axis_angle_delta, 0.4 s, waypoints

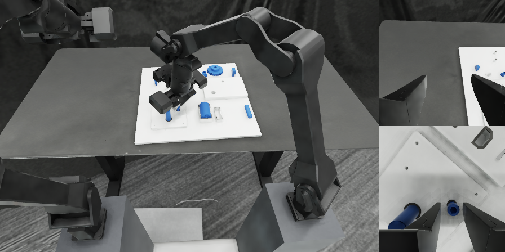R 341 33 40, 16 14 -98, 63 -77 0, 24. L 357 245 276, 75 -1 -66, -1 -100 1, 49. Camera -171 32 533, 65 -4 -76, -8 -100 -1

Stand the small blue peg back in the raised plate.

right position: 0.0 0.0 -0.1; gripper: 0.2
left position: 0.0 0.0 0.0; rotation: 0.32 0.33 0.89 0.1; gripper: 5.0
